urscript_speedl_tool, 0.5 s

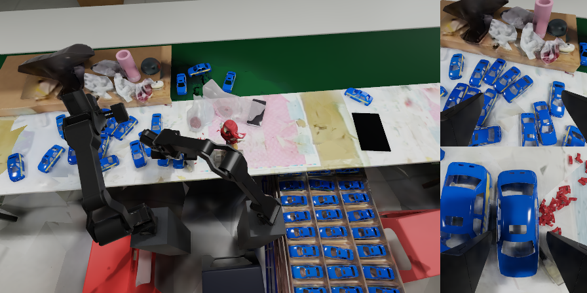R -193 894 436, 3 94 33, 100 -2 -5, 60. L -423 653 471, -28 66 70, 93 1 36, 86. Camera 934, -1 88 47, 100 1 0

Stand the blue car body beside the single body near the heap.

speedl(in_tool([0.015, 0.001, -0.053, 0.00, 0.00, 0.00]), a=5) # right
rq_move(1) # right
speedl(in_tool([0.000, 0.000, 0.000, 0.00, 0.00, 0.00]), a=5) # left
rq_move(0) # left
